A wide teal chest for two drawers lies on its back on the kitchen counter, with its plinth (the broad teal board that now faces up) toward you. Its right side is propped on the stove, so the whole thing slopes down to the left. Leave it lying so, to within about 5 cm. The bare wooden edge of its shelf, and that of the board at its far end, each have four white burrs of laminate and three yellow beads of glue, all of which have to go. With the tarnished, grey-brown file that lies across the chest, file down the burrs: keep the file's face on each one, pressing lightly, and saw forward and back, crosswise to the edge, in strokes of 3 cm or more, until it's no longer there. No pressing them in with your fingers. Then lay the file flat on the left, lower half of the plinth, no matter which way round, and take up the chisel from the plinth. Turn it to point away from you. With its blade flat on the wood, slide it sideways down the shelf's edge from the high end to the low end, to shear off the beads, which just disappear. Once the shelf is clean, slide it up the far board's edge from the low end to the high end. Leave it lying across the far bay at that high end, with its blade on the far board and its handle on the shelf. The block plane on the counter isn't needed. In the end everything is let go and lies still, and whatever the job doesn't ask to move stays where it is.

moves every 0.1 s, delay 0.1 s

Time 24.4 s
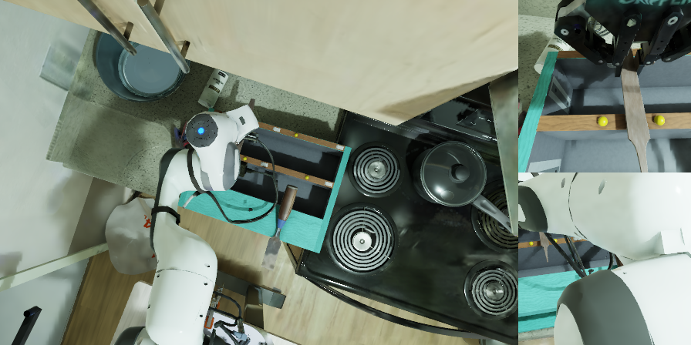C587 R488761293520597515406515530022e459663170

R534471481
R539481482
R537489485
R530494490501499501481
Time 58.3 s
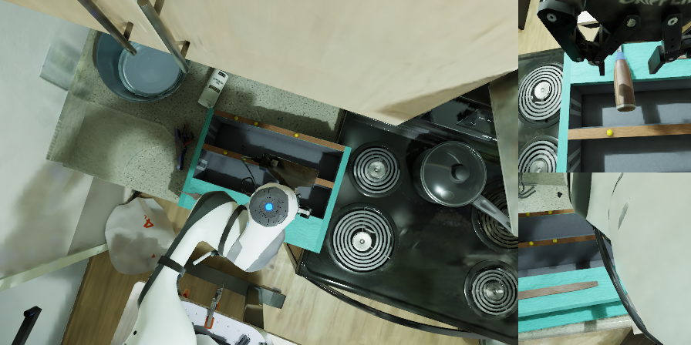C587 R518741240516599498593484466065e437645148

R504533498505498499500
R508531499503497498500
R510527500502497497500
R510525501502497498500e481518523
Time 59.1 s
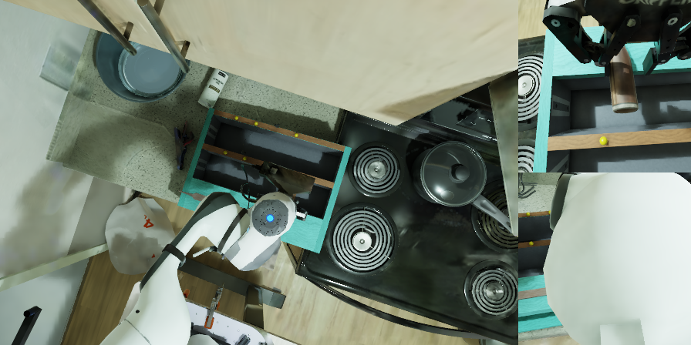C587 R517753239515599501593487466049e431649153

R509502502501498498500
R509501502502497498500
R508501502502498498500
R506501501
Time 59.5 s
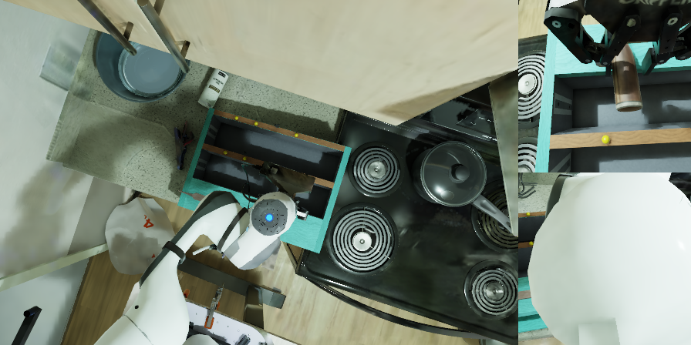C587 R518753239516599502593486467049e430650154

R503502499
R501503499
R499502499
R499502499500500501460
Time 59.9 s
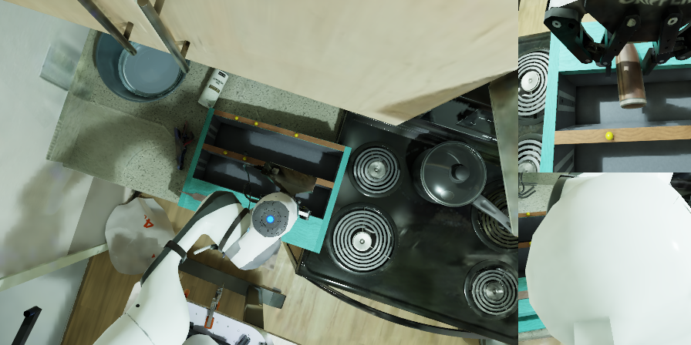C587 R520753239517598503593485467049e430650155

R498501500500500501460
R498500500500500501460
R499500500500500500464
R499500500500500500464
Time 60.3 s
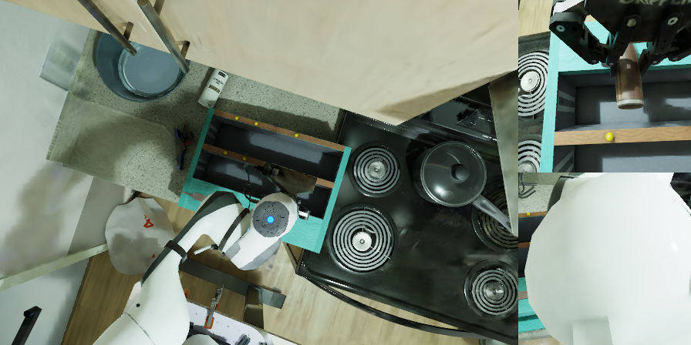C587 R519754239517598503593485467035e430651155

R499500500500500500464
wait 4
R497490501
R496479501
R497468498499498501490
R498458494499496501490e490494487
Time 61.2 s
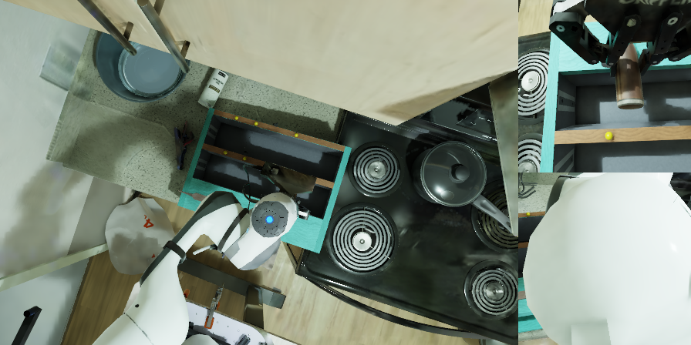C587 R519752239518598503593484468035e429650154

R504455485498490502490e496489481
R510455477497484503490
R508467481497486503490
R503479487498491503490
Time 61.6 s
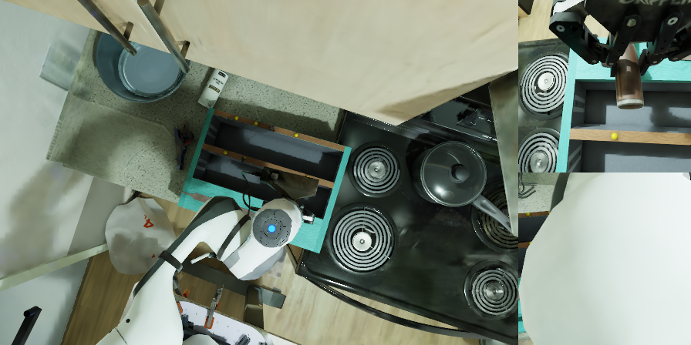C587 R522741235518598503596483479035e428648150

R497489494499495503490
R495493497499497502490
R495493498
R496492498
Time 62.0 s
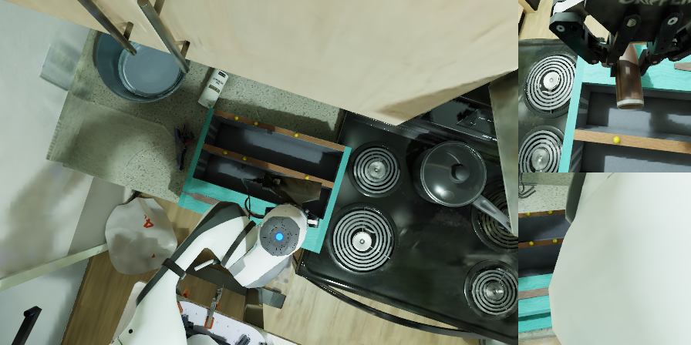C587 R522740233517598503597484482035e429647148

R497493498
R498494499
R499496500
R500497501
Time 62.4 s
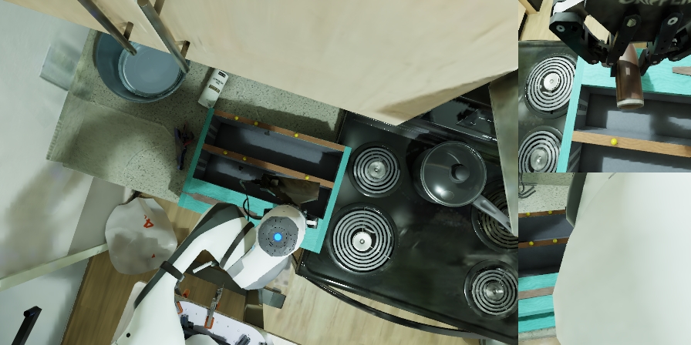C587 R522739233516599503597485483035e429646147

R500498502
R500498502
R500499502
hold
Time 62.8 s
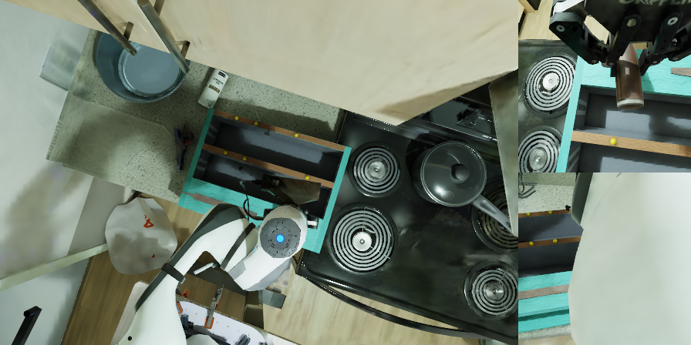C587 R522738233515599503597485483035e430646147

hold
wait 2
R501501500498490500490
R501501500496479501490
R500501500495463502490
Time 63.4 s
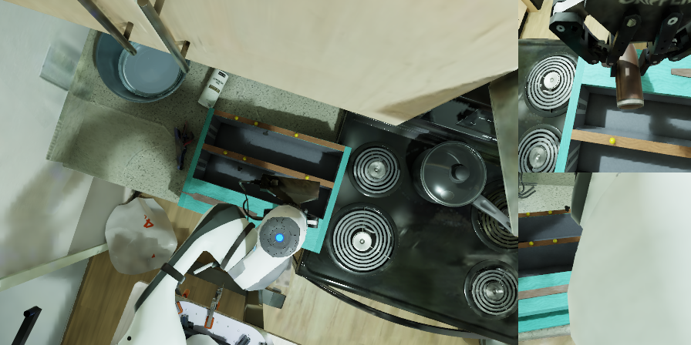C587 R522738233516599502598484491035e431645146

R500501501494452503490
R500500502493441505490
R499499504492434506490
R498499505492429507490
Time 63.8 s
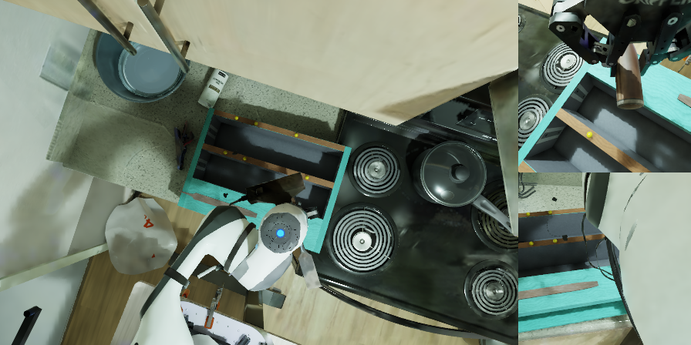C587 R522739232515599499589487544035e437643144

R497498504492427508490
R496498503491427508490
R496498502491426507490
R495499502490426506490
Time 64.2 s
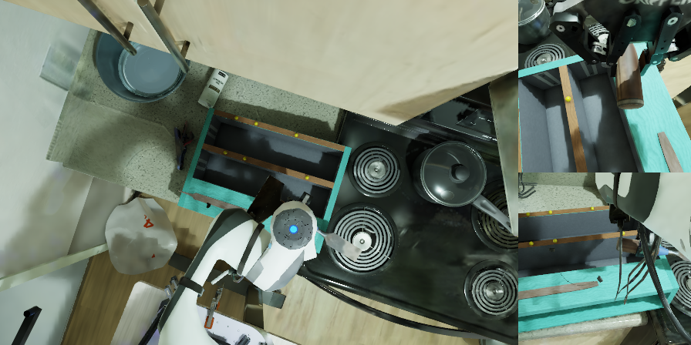C587 R523738232509600498537498593035e447641141

R495501501490426504490
R496502500489429503490
R496503499489432503490
R497504499490439503490
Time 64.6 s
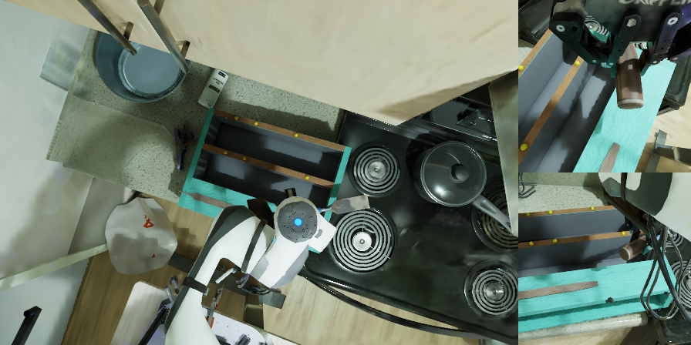C587 R522737232509599495465508593035e450641141

R497504499491445503490
R507505487492454503490e511498493
R515506475493462502490e515495485
R522506464494467503490
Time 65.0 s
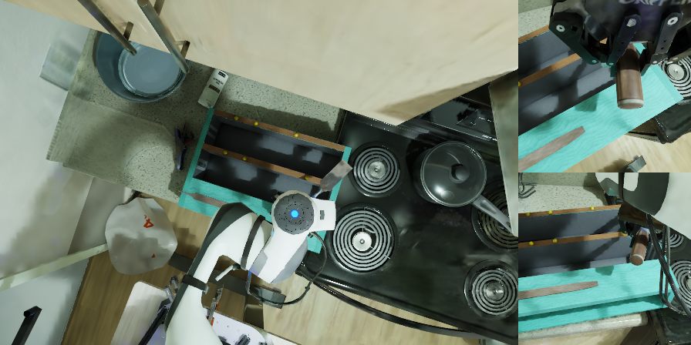C587 R525737231511599491425515564035e452641140

R523506459495469504490
R518514461496473505490
R513521465496476505490
R506531477497484504490
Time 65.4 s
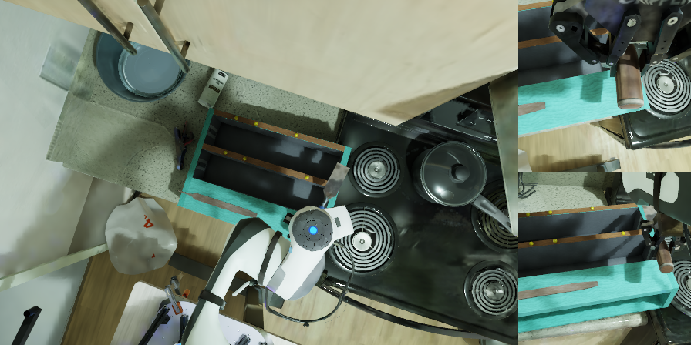C587 R534737219511599488410516541035e456639136

R502539489497490503490
R489539501498494501490
R478537509498497500490
R467532515
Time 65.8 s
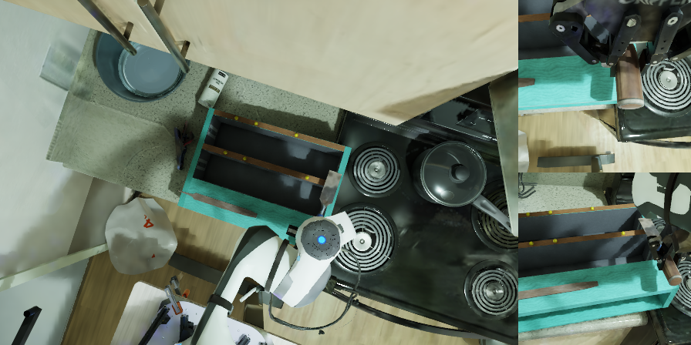C587 R533743216510598485407514534035e456639136

R460527517
R456522518500501500490
R455520516
R455519515
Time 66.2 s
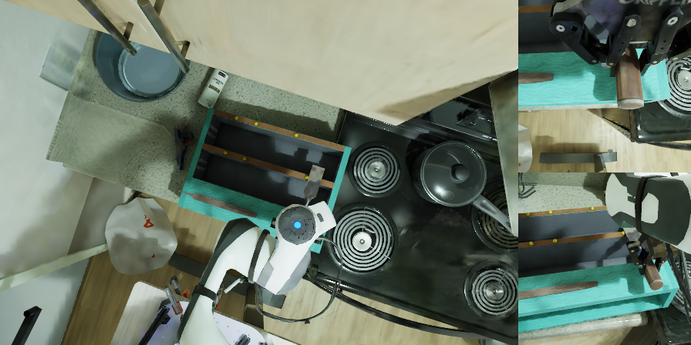C587 R522747221510598484406515532035e454640138

R453519513500501501490
R452519512
R452518511
R452517510500502501490
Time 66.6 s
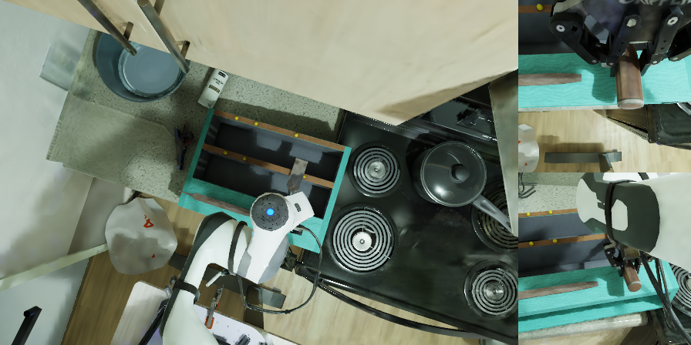C587 R510749226510598483406515531035e452640138

R451516510
R451516509
R450516509499503502490
R450517508499503502490
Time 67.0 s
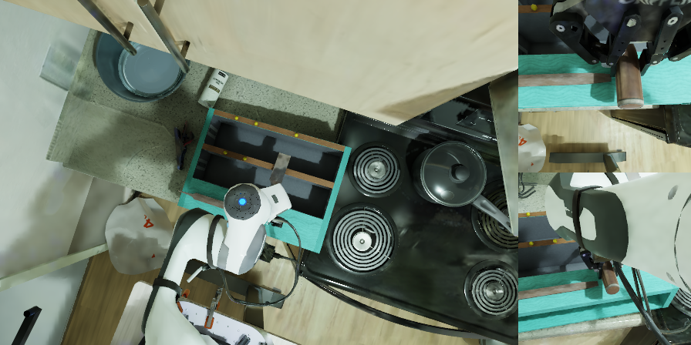C587 R498751230511598483406516531035e449640139

R451517508498503502490
R452518507498503502490
R453519508498503501490e490504511
R454519508497503501490
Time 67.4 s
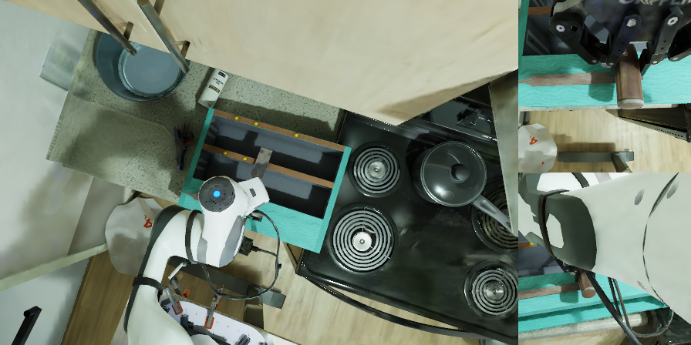C587 R484752234509598484406514531035e447640139

R455519509497503500490
R457518510497503500490
R457519510496503501490
R456519511496503500490
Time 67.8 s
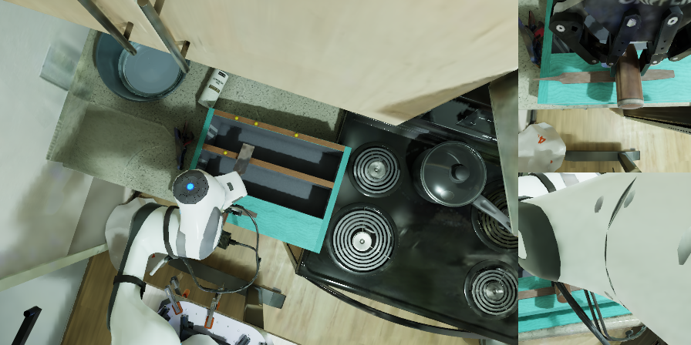C587 R471754237508598483406513531035e444641141

R456520511496503500490
R456520511496503500490
R456520511496503500490
R456520511496503500490
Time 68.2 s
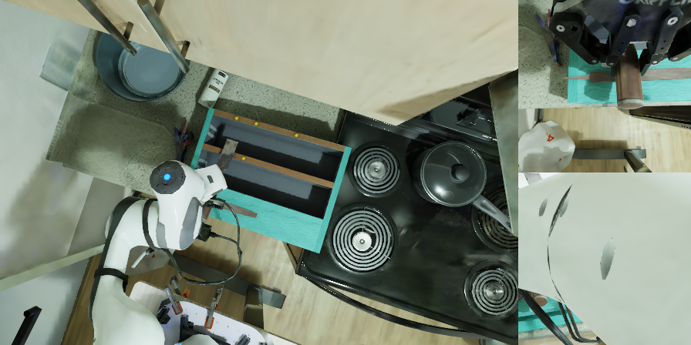C587 R459756241508598482406513530035e440643144

R456520511496503499490
R463511510498503498490
R470502508500503498490
R485494514502503498490
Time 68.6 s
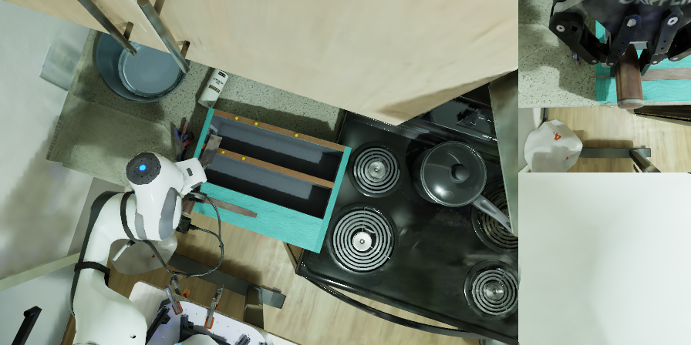C587 R447756245508598482406514530035e436644147

R498490521503503498490
R510495530502503498490
R516504536500502498490
R519513538498502498490
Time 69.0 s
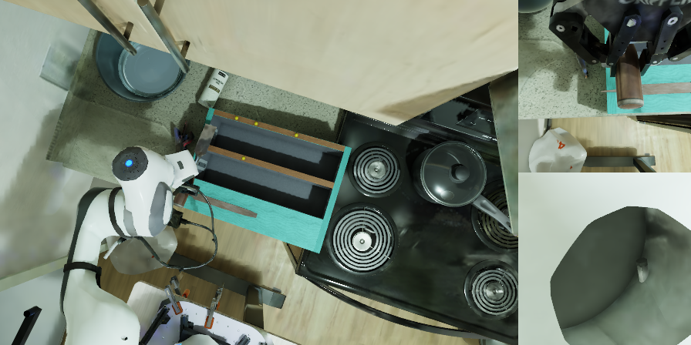C587 R447749253509599488406513532035e435646148

R513520531497501499490e491525538
R510523529497500499490e493526537
R506523526497500500490
R504520523
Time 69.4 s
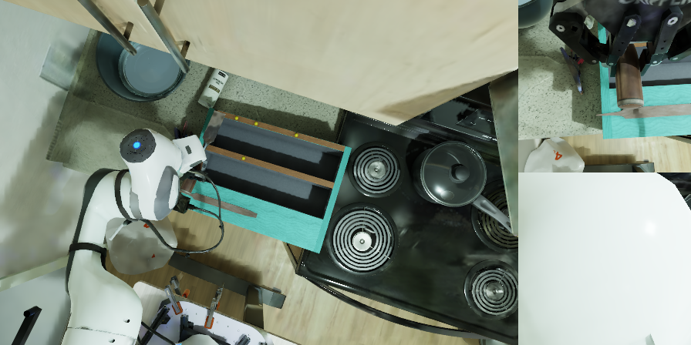C587 R452750262511599488407514534035e434650155

R503519520
R502518517
R501519514
R501519512
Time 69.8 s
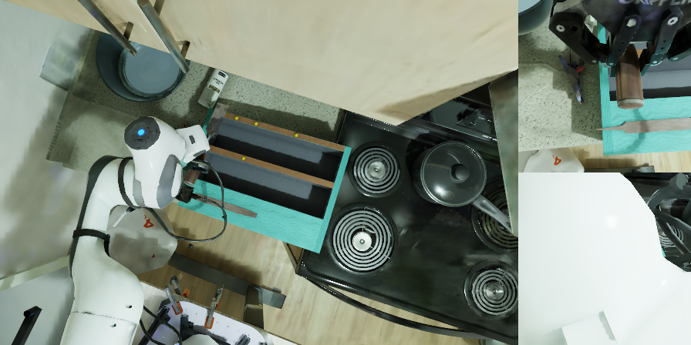C587 R454750267511599488407515534035e434653160

R500519511
R500519510498499501490
R500519510
R499519507
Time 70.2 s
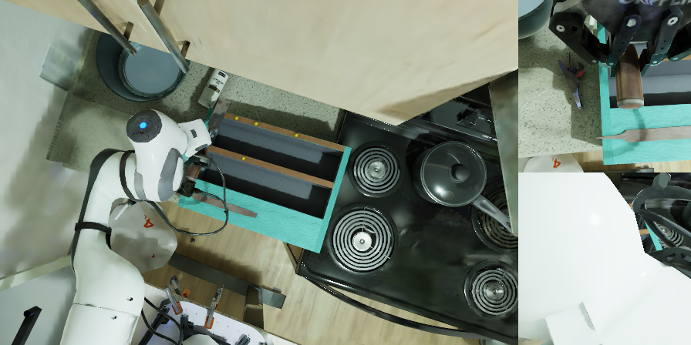C587 R455750270512599489407515534035e434655162

R498519504497499502490
R497519502497500502490
R497519500497500502490
R496519500497500502490
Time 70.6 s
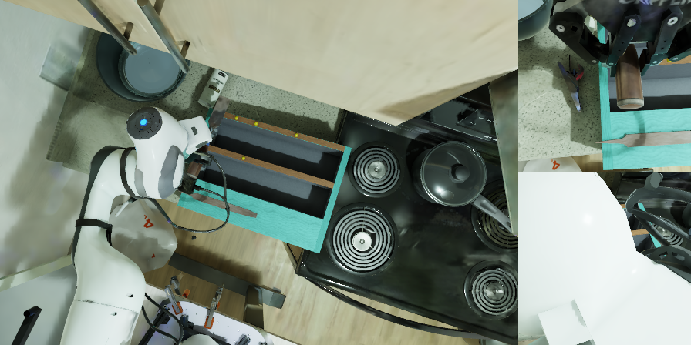C587 R456750271512599489407515533035e433657164

R496519499497500502490
R497517500
R499512501
R500506501
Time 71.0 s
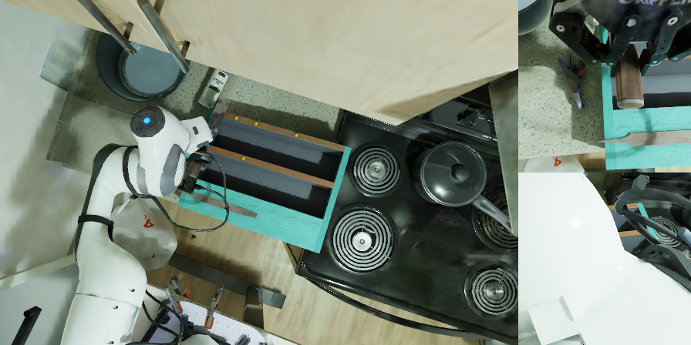C587 R455755271510598486407515533035e433658165

hold
R500496500
R500496499
R500497498
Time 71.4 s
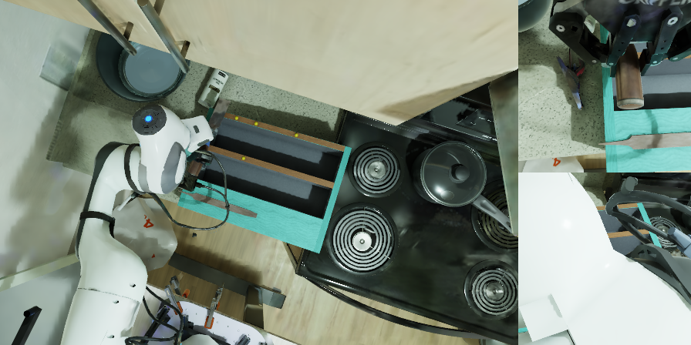C587 R455755272511598486407515533035e433659166

R500498497
R499499497
R499499497
R499499497
R508496487
R517494476
R526492465
R532491458
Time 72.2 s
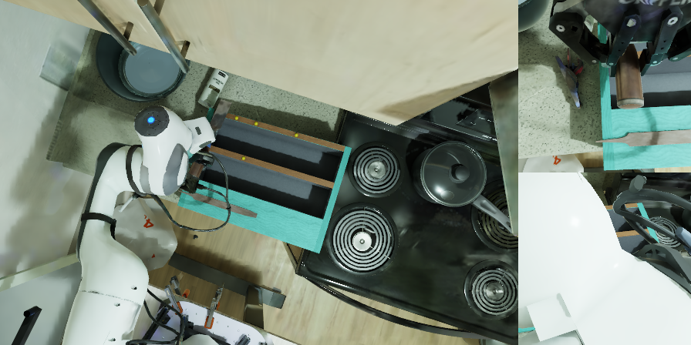C587 R458754268510598485407514533035e434657164

R531491458
R529492457501499499490
R528493457
R526494459
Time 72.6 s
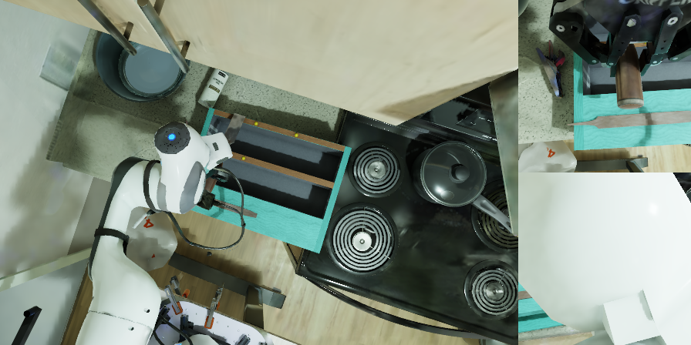C587 R468751257509598483407514534035e439650156

R527495459
R527494459502498500490
R527494460
R527494461
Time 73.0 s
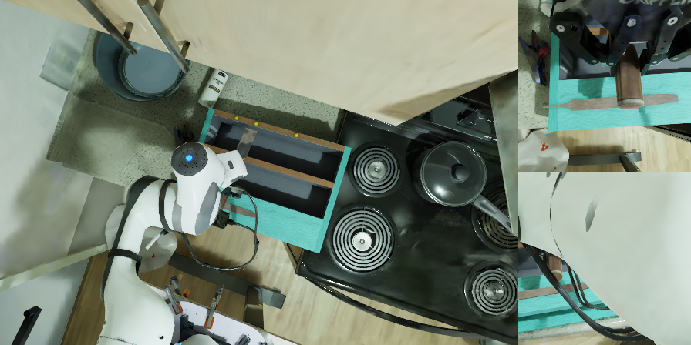C587 R477749245509598481407515534035e443644148

R528494461
R526494463502498499490
R522503468
R518512475501499500490
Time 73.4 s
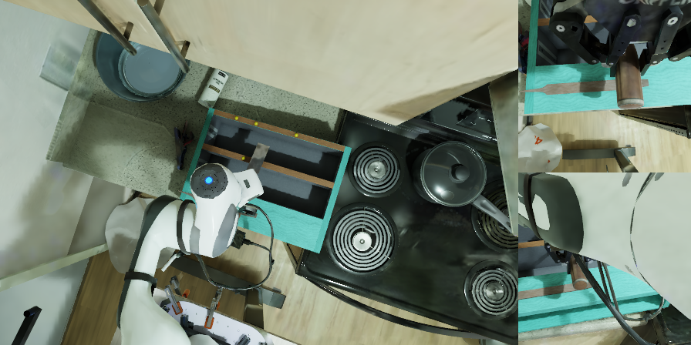C587 R485747234508598480407515534035e448640140

R512522485
R509528493500499499490
R499526502500499499490
R490523508
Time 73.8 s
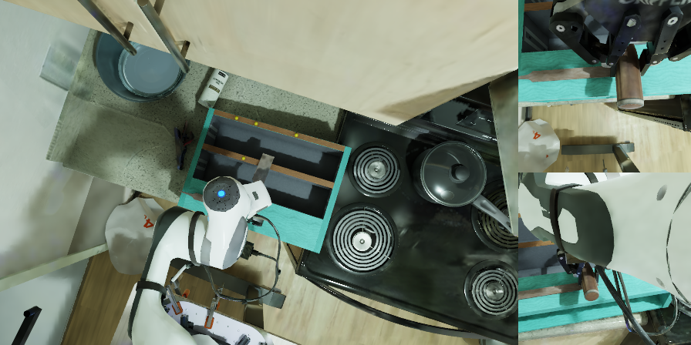C587 R487751229507598479407514533036e449640138

R482519512499499499490
R477517513
R474515514499500499490
R474513516
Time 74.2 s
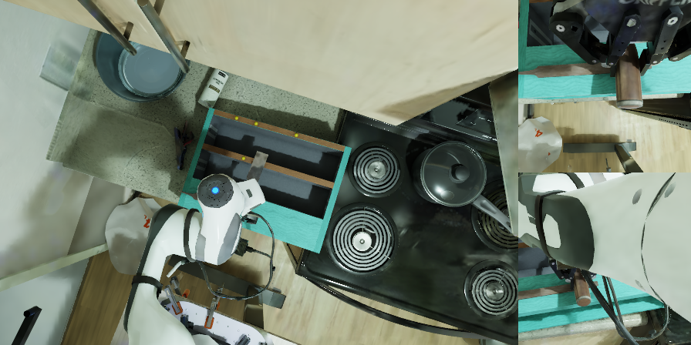C587 R481755231506597478406513532036e448640140

R474511516499502498490
R475510517498502498490
R472509517498502498490
R470509517498503497490e488509518
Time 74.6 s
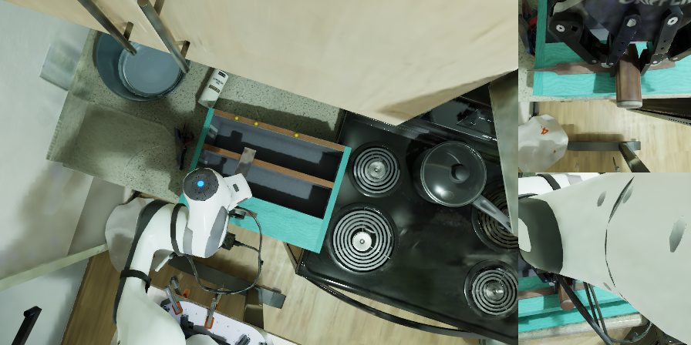C587 R473757234505597478406512531036e445641143

R465509518498503497490
R462509518498503497490
R461509519498503498490
R461509520499503498490
